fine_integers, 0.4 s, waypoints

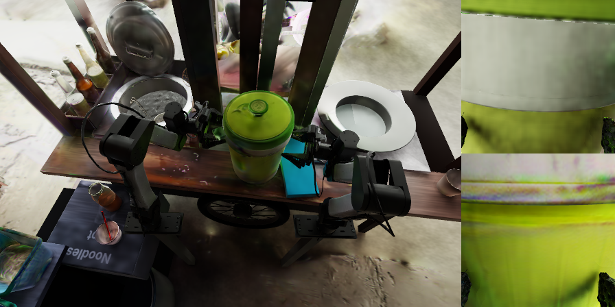R 232 -170 182, 25 97 -1, 97 -25 1, 90. L 276 46 205, -17 -99 3, -99 17 2, 94. Camera -251 -3 855, 55 4 -83, 3 -100 -3
23162,-17045,18244,-13962,-10961,-13913,9035,27606,4612,20462,10766,-12443,10775,9400

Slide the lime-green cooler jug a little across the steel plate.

22478,-14323,19598,-12580,-12280,-13804,9022,24805,4260,22491,9693,-13314,11499,9400
